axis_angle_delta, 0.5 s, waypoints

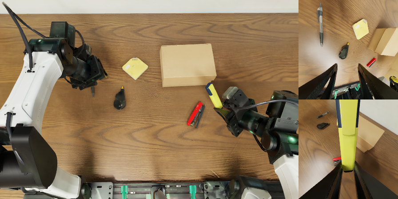R 258 -194 165, 57 51 -65, 71 -69 9, 23. L 362 193 153, 15 -37 -91, 30 -86 40, 47. Camera 66 34 789, 33 -1 -94, -1 -100 0

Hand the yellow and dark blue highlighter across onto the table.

right position: -0.9 -8.5 -3.7; rotation: -0.26 0.71 -0.66 30.6; gripper: 0.0
left position: 2.0 6.1 -9.1; rotation: 0.93 -0.30 -0.21 29.0; gripper: 4.6
